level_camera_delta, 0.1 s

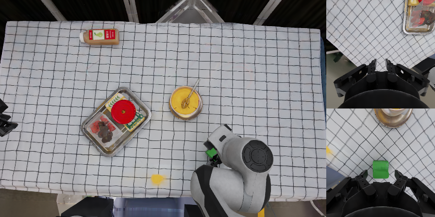R 211 830 -16, 1 100 1, 74 -1 67, 85. L -511 739 83, 0 100 0, 72 0 -69, 30. Camera 911, 0 99 17, 100 0 0

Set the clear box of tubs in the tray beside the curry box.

R505506491499498500500 L500500500
